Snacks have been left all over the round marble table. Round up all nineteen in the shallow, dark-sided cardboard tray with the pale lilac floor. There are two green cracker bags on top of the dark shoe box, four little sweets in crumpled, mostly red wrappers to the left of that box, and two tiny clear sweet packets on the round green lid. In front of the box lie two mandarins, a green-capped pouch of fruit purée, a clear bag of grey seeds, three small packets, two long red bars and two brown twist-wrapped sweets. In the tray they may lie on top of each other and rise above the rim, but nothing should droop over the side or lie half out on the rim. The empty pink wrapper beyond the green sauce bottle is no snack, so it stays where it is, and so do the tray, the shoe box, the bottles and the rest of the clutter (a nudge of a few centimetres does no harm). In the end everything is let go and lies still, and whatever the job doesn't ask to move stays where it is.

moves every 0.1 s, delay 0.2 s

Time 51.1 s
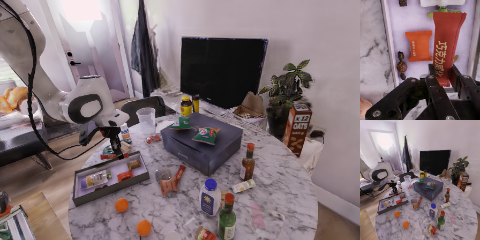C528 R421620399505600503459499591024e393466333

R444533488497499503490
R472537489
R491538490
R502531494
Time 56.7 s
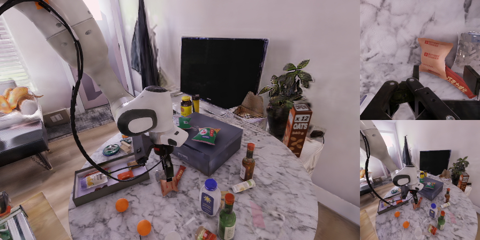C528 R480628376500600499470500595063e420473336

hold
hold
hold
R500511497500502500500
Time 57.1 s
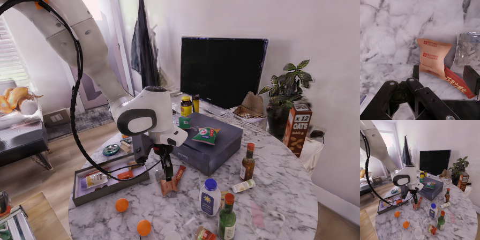C528 R480628376500600499471501596063e420474336

R501523495500505500500
R501534496500506500500
R503542498501505499500
R506539501501503498500
R508534503
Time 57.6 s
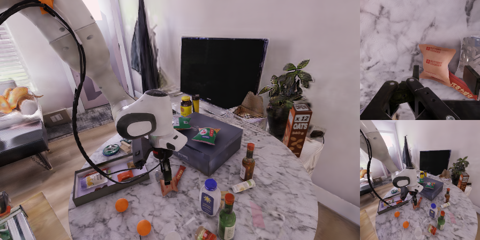C528 R478633374498600499476501597063e422476338

R509524505
R509517506502498498500
R508510506502498498500
R507507505503498498500
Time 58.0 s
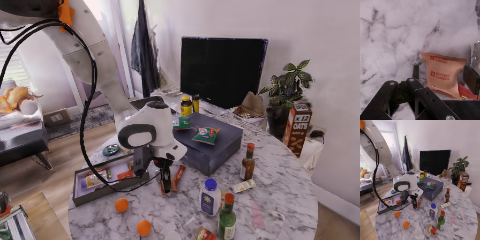C528 R478641374498600498479502598063e425481342

R507505504503498498500
R506505504502498498500
R506504503502497498500
R506504503502497498500
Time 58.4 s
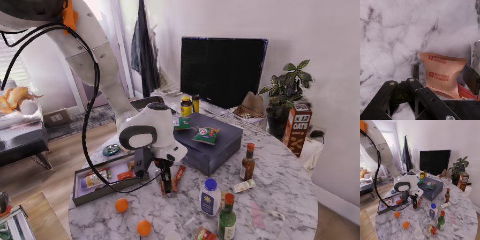C528 R478641374498600498480502598063e426482343

R505504502502498498500
R504504501
R503502501
R501501501
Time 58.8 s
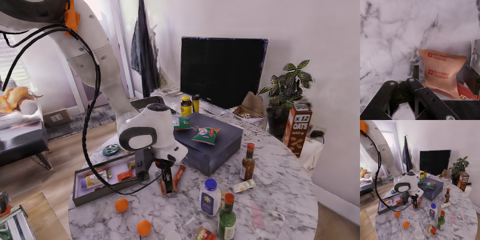C528 R480642375500600500478500598063e426483343

hold
hold
hold
hold
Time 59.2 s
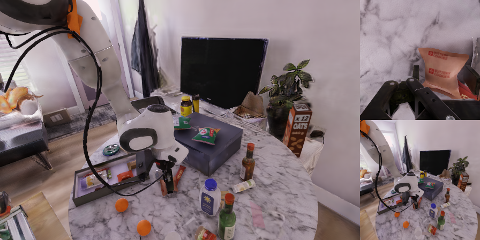C528 R480643375500600500477500597063e427483343

hold
R500499499500500500460
R500499499500500500460
R499499499500500500460
R499499499500500500460
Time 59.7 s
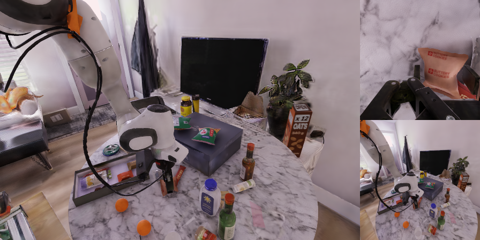C528 R480643375500600500477500597051e427483343

R499499499500500500460
R499499499500500500462
R499499499500500500462
R499487499500500500462
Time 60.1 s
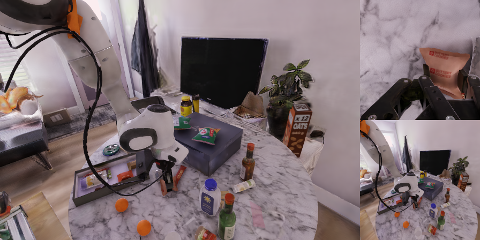C528 R480643375500600500477500597038e427483343

R499474499
R493451500
R483431500
R455425502
R430427503499502503490
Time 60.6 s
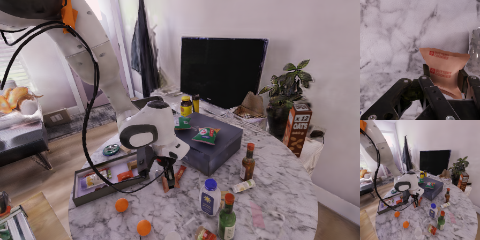C528 R482635376503600501476500597038e422478339

R406446503499502504490
R394464502499502504490
R391481500498502504490
R394491499498503503490
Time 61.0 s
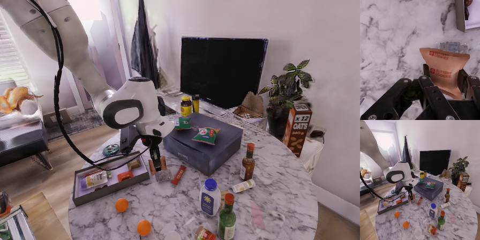C528 R463618382502600502475499597038e410466330

R402504500498503501490
R407513503499503500490
R428532502500503500490
R448548501500503499490
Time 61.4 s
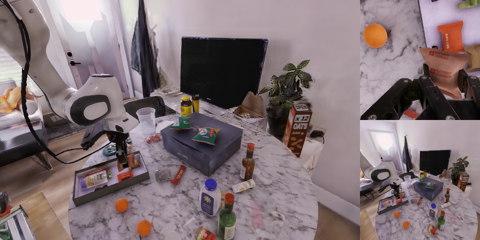C528 R432618385500600500475500597038e401463326

R476552498499504499490
R494550496498502498490
R505540498
R507529503
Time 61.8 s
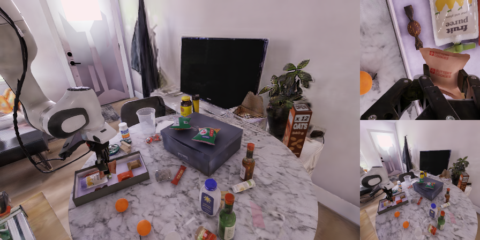C528 R417630384500600501477499597038e397467333

R505518506
R502510506
R501505506
R500503504
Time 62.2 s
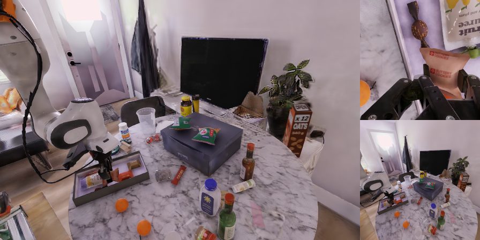C528 R419636384501600500477500597038e398472340

R500503503
R500503503
R500503502500500501518
R500503502499500501518
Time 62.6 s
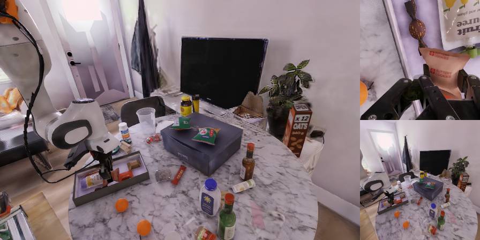C528 R418637385501600500477500597038e399472341

R500502501499500500518
R500501500499500500512
hold
hold
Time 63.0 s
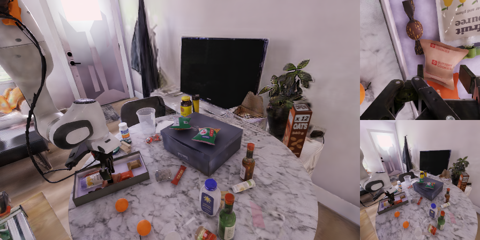C528 R419637385500600500477500597056e399473342

hold
hold
hold
hold
hold
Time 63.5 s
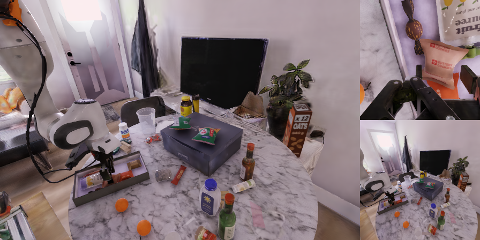C528 R419638385500600500477500597056e399473342

hold
hold
hold
R500488500
